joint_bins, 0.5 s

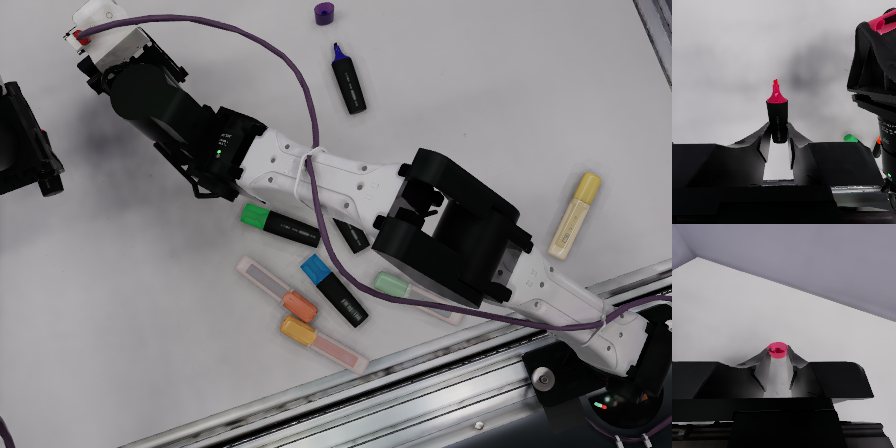R joints 44 152 119 21 25 -1, 548 145 71, 92 33 -21, 36 -93 9, 26. L joints -6 112 94 -50 -1 -6, 428 265 102, 37 -2 -93, 2 -100 3, 26. Camera 174 -1 734, 13 -5 -99, -32 -95 0

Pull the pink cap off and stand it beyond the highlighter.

129 141 146 112 134 143 27 128 128 128 129 128 127 27
